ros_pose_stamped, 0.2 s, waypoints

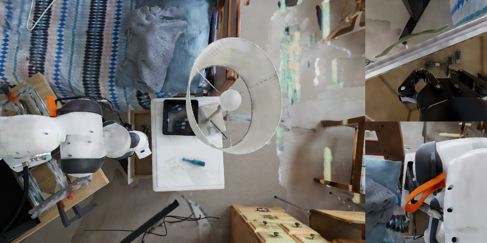R 344 -205 -86, 2 1 -100, 80 60 2, 53. Camera 501 -345 1230, 6 9 -99, 84 -54 0
pose: {position: {x: 0.3443, y: -0.2054, z: -0.0856}, orientation: {x: 0.447, y: 0.895, z: 0.007, w: 0.006}}
gripper: {position: 0.0529}

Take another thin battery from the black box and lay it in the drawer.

pose: {position: {x: 0.3422, y: -0.2040, z: -0.0831}, orientation: {x: 0.447, y: 0.894, z: 0.006, w: 0.003}}
gripper: {position: 0.0525}
